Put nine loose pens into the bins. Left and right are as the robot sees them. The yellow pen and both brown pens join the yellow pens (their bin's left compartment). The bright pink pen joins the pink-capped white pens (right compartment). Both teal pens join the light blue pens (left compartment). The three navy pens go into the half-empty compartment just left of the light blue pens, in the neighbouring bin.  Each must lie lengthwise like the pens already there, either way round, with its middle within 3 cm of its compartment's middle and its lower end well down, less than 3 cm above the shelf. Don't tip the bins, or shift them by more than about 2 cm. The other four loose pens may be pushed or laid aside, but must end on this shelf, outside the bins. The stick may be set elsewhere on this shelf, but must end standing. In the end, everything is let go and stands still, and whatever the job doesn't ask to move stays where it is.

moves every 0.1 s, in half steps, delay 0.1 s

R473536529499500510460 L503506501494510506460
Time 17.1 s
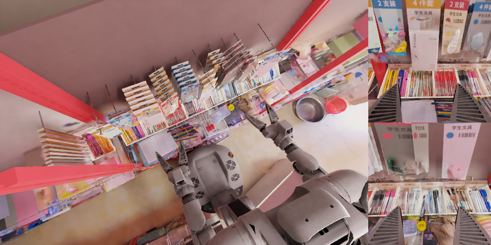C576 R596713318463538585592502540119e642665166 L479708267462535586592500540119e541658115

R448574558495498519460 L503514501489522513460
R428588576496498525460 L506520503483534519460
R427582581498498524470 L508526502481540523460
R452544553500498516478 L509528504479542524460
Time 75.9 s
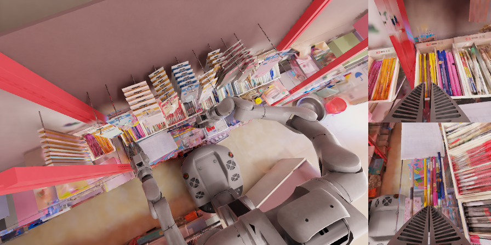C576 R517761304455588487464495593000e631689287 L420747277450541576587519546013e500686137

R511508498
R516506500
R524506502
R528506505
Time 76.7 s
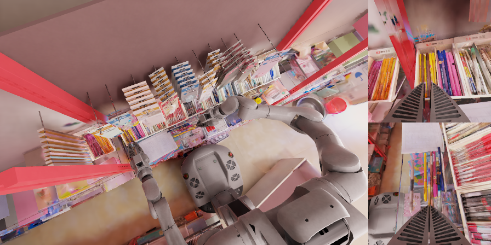C576 R523761306455588488464494593000e636689286 L420747277450541576587519546013e500686137

R511484498497500499514
R511480507498500501514
R508484509498500501513
R502490503
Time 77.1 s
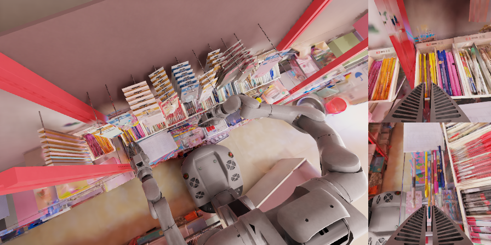C576 R525760306455589487464496593013e637688287 L420747277450541576587519546013e500686137

R498494501
R498494501
R497494499
R500496500
hold
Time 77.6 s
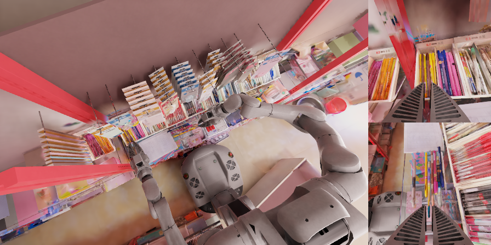C576 R525759307455588486464496593013e637687287 L420747277450541576587519546013e500686137

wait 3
R495510496
R490520494
R495524496
R501522495
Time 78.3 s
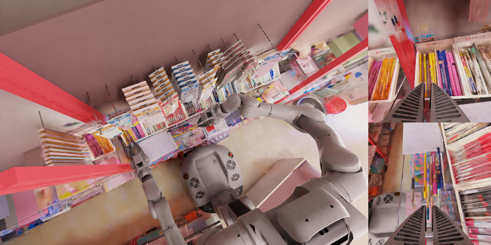C576 R523760306455588486464496593013e637688287 L420747277450541576587519546013e500686137

R503516498
R503514498
R503514498
R505514497
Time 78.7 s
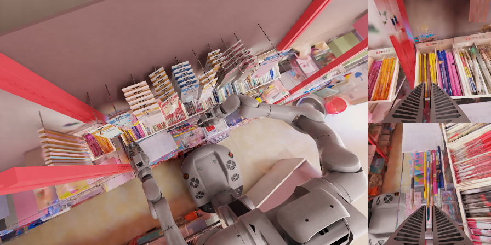C576 R523761307455588486464496593013e637688287 L420747277450541576587519546013e500686137

R505512497
R503512498
R503510498
R503510498
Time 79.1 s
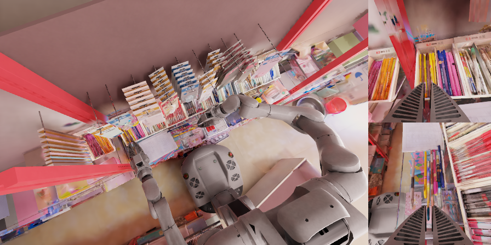C576 R524762306455588486464496593013e637689286 L420747277450541576587519546013e500686137

R503506498
R502504499
R502504499
R502504499
R502504499
R502504499
R502504499
R502504499
R502504499
R502504499
R502504499
R502504499500500500487
R502504499500500500487
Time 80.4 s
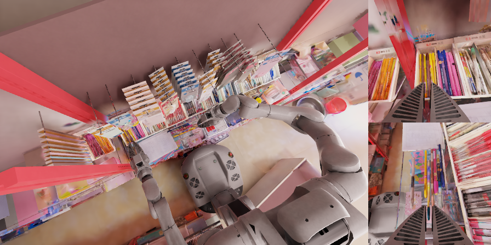C576 R524763306455588486464496593005e637689286 L420747277450541576587519546013e500686137

R503504498499500498495
R503504498
R503504498
R505486497496500509496 L537500504488504503500
R506468494492500518496 L573500506477508504500
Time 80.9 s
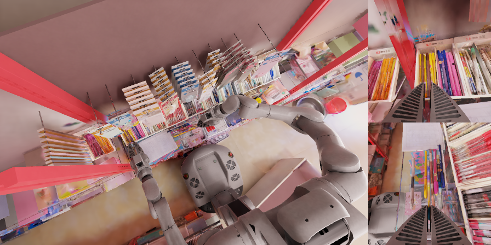C576 R523761306453587485463496593005e640689284 L423747277450543576587521545013e499686137

R523460503495518528496 L614500510467514507500
R538460510498534533496 L633500511459516510500
R558480501498540529496 L630498513458526508500
R561490495497542527496 L613494516460532507500
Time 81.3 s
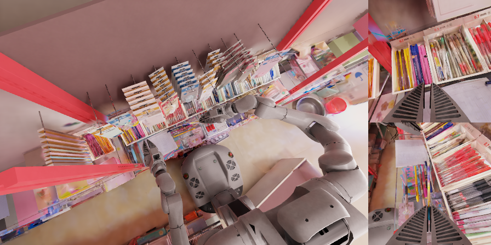C576 R526751312434575495481489597005e653690274 L445748279456558569590532530013e495684138

R561492497499544526496 L588496516468542505500
R560496496500544523496 L567496519473548502500
R560500500500546521496 L547502514477550500500
R559500510500548521496 L538502513478552499500
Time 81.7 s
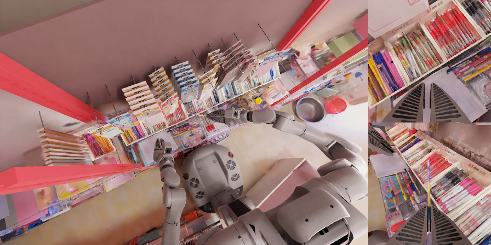C576 R539745318423559525520484597005e670691247 L465749281479574564593536490013e476675147

R560504521502550515496 L528506512482552497500
R563504533504552511496 L522508510482552497500
R564504546508554507496 L519510510484554496500
R564508555509554504496 L514506513485554495500
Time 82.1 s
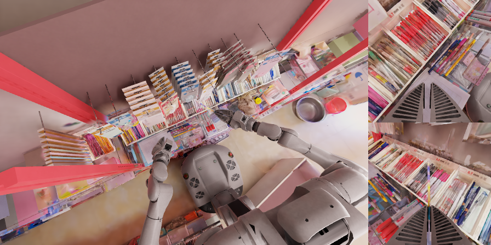C576 R551745327434551555554482582005e669692224 L471752283505582557583528453013e461658156

R561512553508554502496 L513506511485554495500
R562512559510554501496e424530433 L508502514486552496500
R564514562509554499496 L503494521488552495500e473498578
R563512565510554501496 L494482534491552496500e480532578
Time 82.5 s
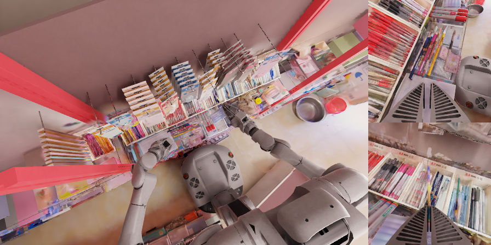C576 R565748338459546579580477555005e657697211 L478758279529588537560513421013e452650170

R554506561510550501496 L502478547495544496500
R545504555508544502496 L506480550498538497500
R532500544506534503496 L510488541502522499500
R523498535505524501496 L511494535504506500500
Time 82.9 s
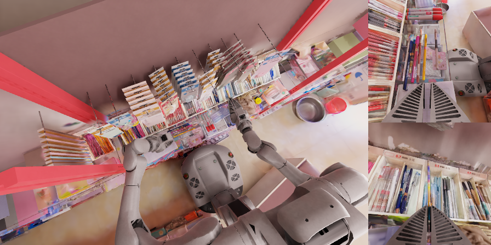C576 R575750348486541590593474526004e643701207 L480757285540588524538508408013e450655182

R509496520503512501496 L508502514e495490512
R499496510 L500502504e494484506
R498496504 L492492507
R498498504 L500496504
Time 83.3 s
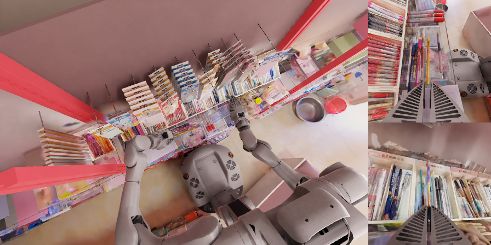C576 R577750350490540591594474521004e638703207 L481758286540588524538508408013e450655185

R499498503 L502498503
R499498503
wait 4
R503514521 L511502503505500501500
R506530543500502500496 L522506506509500504500
R505530536 L529510502510500506500
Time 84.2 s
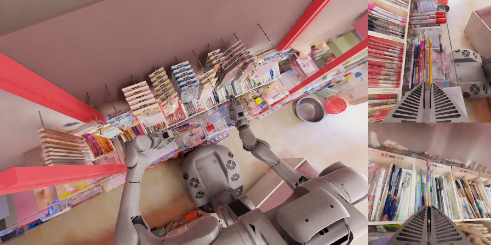C576 R577751353491540591594474521004e637703209 L482757288540588527538511408013e450655184

R499524519 L528512500510500506500
R499514505 L522518499505500504500
R501506502 L515524498
R500500500501500502514 L507518500
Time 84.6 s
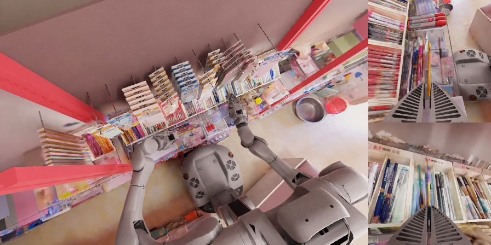C576 R577755356491539591594474520004e635704212 L488760288537587532538517409013e451656181

R500502500501500502507 L498510501
R500490488498500501506 L493508500
R499480478 L495506499
R499480475 L495506499
